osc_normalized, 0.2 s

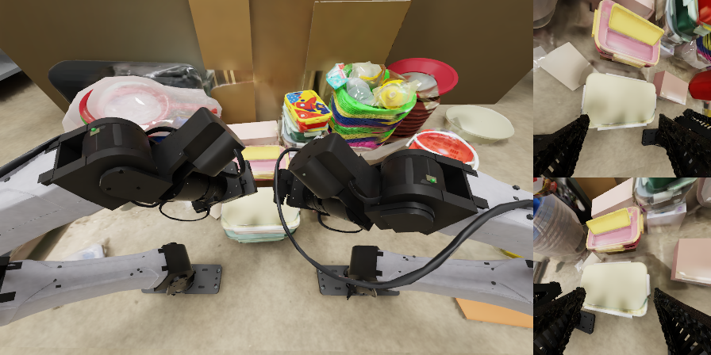R 155 -56 207, 62 34 -71, 7 -92 -38, 92. L 148 79 213, 48 -27 -83, 14 -92 37, 90. Camera -86 1 553, 62 1 -78, 1 -100 -1

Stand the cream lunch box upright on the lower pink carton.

[0.002, 0.020, 0.001, 0.001, 0.004, 0.010, -0.97, -0.009, 0.020, 0.001, 0.001, -0.008, 0.003, -0.95]
